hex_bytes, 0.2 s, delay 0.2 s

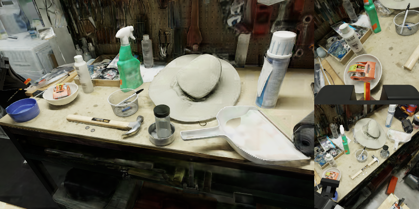R -518 332 634, 68 51 53, 42 33 -84, 8. Camera 468, -4 58 81, 100 8 0

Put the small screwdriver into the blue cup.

7BC8068287DD7EE7E9FFF
